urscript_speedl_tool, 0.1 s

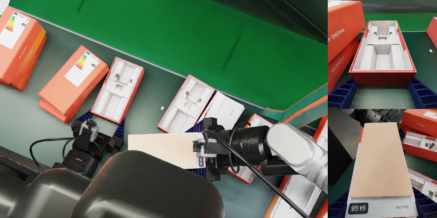R 60 1055 95, -80 61 -2, -3 -1 100, 91. L -159 1162 212, 36 36 86, 92 -1 -39, 85. Camera 1175, 0 98 19, 100 0 0

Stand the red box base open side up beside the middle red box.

speedl(in_tool([0.000, 0.000, 0.000, 0.00, 0.00, 0.00]), a=5) # right
rq_move(57) # right
speedl(in_tool([0.000, 0.000, 0.000, 0.00, 0.00, 0.00]), a=5) # left
rq_move(71) # left
